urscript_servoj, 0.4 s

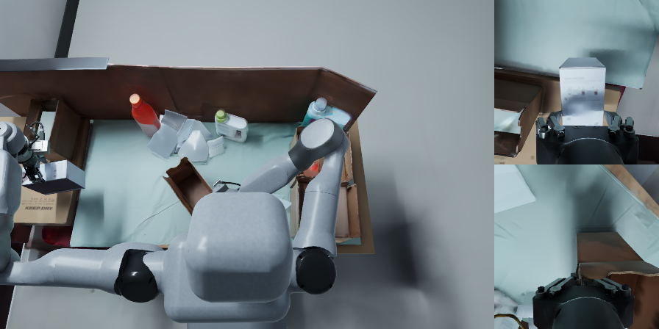R joints -149 -78 86 124 -44 -1 -60, 287 73 141, 30 22 -93, -60 80 0, 3. L joints 100 7 -58 -72 2 -5 80, 353 696 262, -4 17 -98, -99 -15 2, 74. Camera -4 -40 1395, 32 -1 -95, -1 -100 1
servoj([-2.6070, -1.3566, 1.5044, 2.1599, -0.7760, -0.0170, -1.0467]) # right
rq_move(246) # right
servoj([1.7373, 0.1182, -1.0046, -1.2652, 0.0312, -0.0804, 1.3961]) # left
rq_move(40) # left

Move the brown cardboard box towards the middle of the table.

servoj([-2.6230, -1.3960, 1.5531, 1.9869, -0.8668, 0.2549, -0.8811]) # right
rq_move(255) # right
servoj([2.0067, 0.2450, -0.9421, -0.8515, -0.2281, -0.1517, 1.2278]) # left
rq_move(159) # left
